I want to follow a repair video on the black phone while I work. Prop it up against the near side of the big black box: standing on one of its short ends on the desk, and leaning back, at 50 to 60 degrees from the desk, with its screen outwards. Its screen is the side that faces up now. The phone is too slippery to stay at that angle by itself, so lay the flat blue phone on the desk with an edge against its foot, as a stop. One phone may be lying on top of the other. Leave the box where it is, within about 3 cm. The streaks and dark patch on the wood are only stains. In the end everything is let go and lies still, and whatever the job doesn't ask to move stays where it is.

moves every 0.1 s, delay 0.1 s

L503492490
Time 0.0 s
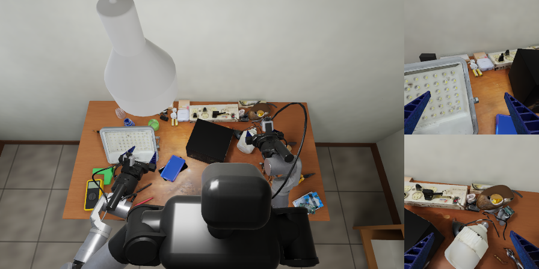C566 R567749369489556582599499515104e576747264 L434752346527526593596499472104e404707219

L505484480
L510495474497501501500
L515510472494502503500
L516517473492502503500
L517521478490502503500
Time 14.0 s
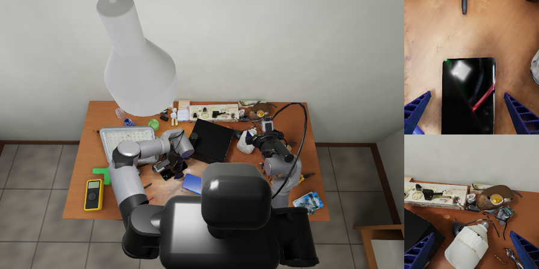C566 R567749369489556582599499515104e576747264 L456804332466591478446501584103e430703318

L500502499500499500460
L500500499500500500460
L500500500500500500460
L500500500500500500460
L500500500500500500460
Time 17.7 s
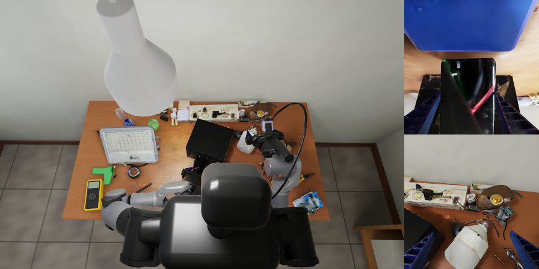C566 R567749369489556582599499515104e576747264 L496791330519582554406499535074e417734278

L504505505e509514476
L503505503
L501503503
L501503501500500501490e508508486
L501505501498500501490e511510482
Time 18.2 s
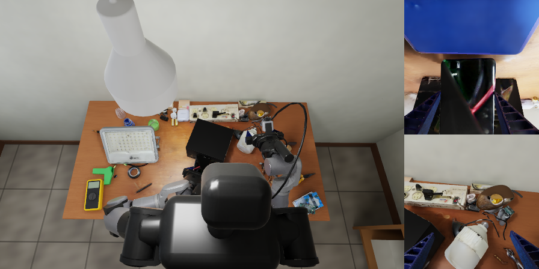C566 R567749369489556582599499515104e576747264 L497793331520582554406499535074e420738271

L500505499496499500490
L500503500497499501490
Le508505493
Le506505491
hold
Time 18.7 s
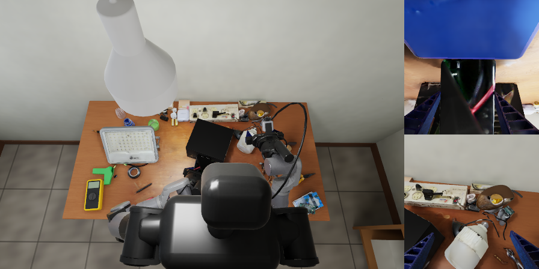C566 R567749369489556582599499515104e576747264 L497795331518584550406499535074e424741267

hold
hold
hold
L501499501500500500530
L500499501500500500530
L500500500500500500525
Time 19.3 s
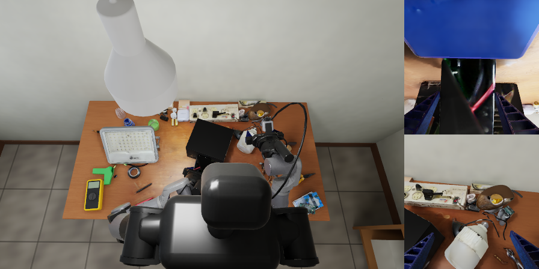C566 R567749369489556582599499515104e576747264 L497795331518584551406500534088e424742266

L500501499500500500506
hold
hold
hold
L494490492498500501500
L489479485496500501500
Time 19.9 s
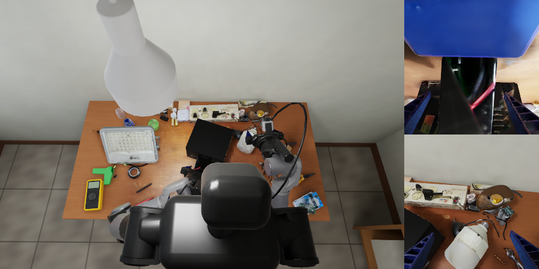C566 R567749369489556582599499515104e576747264 L497794330518585550406499534103e424742266

L482469486491500503500e499499500
L475467488486500505500e504500513
L472466495485499505500
L471469501485500506500
L476476505485500506500
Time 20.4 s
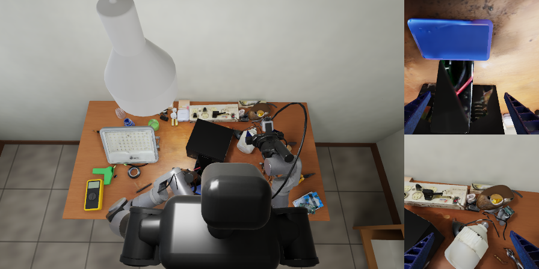C566 R567749369489556582599499515104e576747264 L486781322511595528406500535103e423739273

L478481508486499507500
L486489508493500505500
L495495506
hold
hold
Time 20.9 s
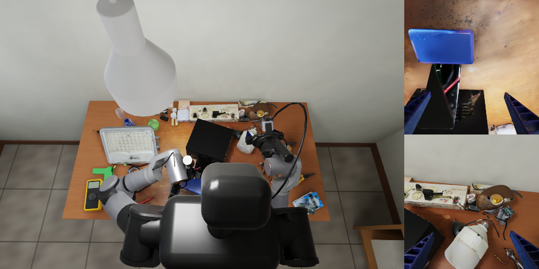C566 R567749369489556582599499515104e576747264 L479775323504599512406500535103e418727291

hold
hold
hold
hold
hold
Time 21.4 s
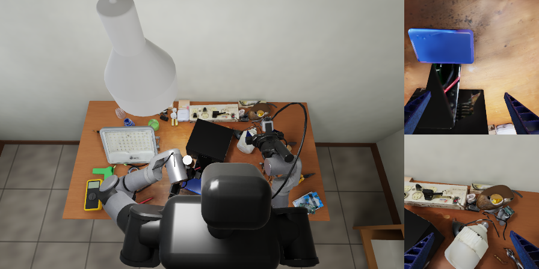C566 R567749369489556582599499515104e576747264 L479775323504599512406500535103e418727291

hold
hold
hold
hold
hold
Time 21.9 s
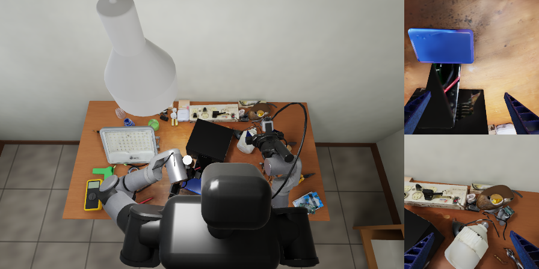C566 R567749369489556582599499515104e576747264 L479775323504599512406500535103e418727291

hold
hold
hold
hold
hold
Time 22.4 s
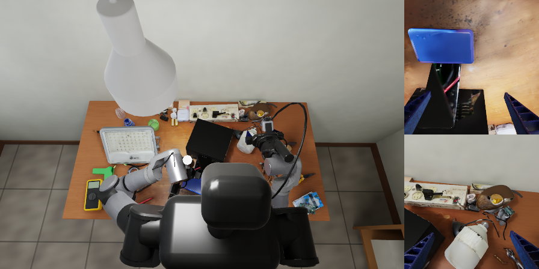C566 R567749369489556582599499515104e576747264 L479775323504599512406500535103e418727291

done
